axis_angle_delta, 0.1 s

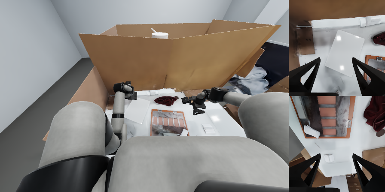R 416 -302 180, 2 1 -100, 99 -11 2, 89. L 538 191 179, 48 1 -87, 0 -100 -1, 89. Base. Camera 65 60 693, 69 1 -72, 0 -100 -1

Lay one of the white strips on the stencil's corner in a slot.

right position: -2.4 0.7 -1.8; rotation: 0.07 0.34 -0.94 3.9
left position: 0.0 0.0 0.0; rotation: -0.04 -1.00 -0.06 0.1
